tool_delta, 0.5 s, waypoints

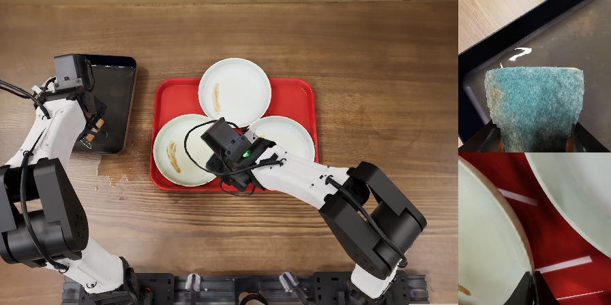R -22 880 244, -28 94 19, 77 34 -54, 3. L -353 823 352, -38 89 25, 57 1 82, 43. Camera 907, -1 95 31, 100 1 0

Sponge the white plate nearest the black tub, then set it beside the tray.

R500500500500500500497 L413540446465500568457
